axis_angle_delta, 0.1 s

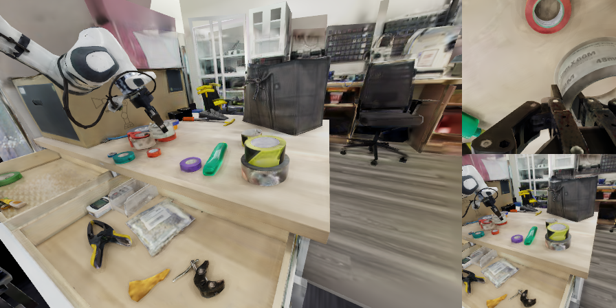R 728 -62 92, 30 -19 -94, 53 85 0, 17. Camera 269 -600 281, 79 42 -44, 43 -90 -7

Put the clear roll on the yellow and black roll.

position: -1.3 -6.4 4.8; rotation: 0.39 0.90 0.18 0.7; gripper: 0.0
